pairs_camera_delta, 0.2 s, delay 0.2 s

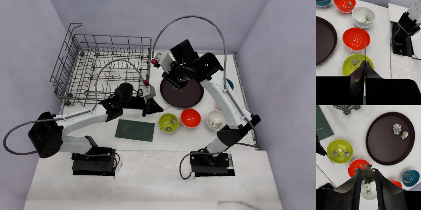R 74 -97 784, -38 2 92, 47 -86 21, 24. L 14 19 847, 97 5 22, 10 77 -63, 0. Camera 976, 2 -47 -88

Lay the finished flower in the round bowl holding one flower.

R: position x=+18 y=+22 z=-74 rotation rx=+8.7 ry=-8.0 rz=-3.4 grip=-7 | L: position x=+21 y=-48 z=-52 rotation rx=+10.2 ry=+16.0 rz=+4.9 grip=-1
